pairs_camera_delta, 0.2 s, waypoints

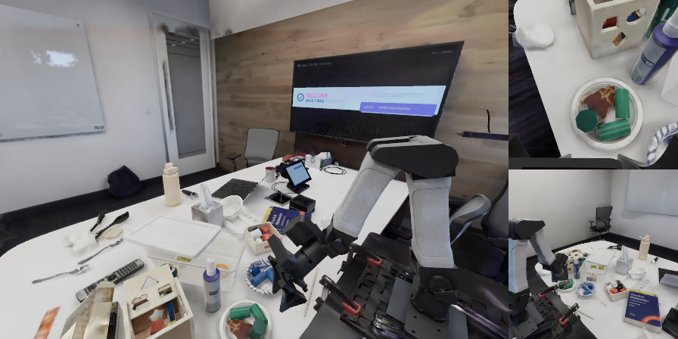R 71 358 567, -71 71 5, -26 -33 91, 53. Camera 648, 3 -94 -34

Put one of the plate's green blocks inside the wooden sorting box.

position x=+1 y=+18 z=-3 rotation rx=-0.3 ry=-2.4 rz=-2.0 grip=-1
